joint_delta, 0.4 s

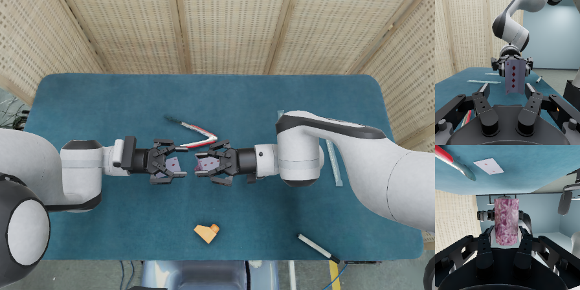R joints -33 34 41 -129 75 114 -15, 462 52 168, -10 99 -11, -99 -10 4, 44. L joints 11 30 3 -130 -81 88 114, 474 106 143, 7 -100 -4, -100 -7 3, 66. Camera 248 2 856, 37 1 -93, 6 -100 2

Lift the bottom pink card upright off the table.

R488534510522527471466501 L495500482500480492513500
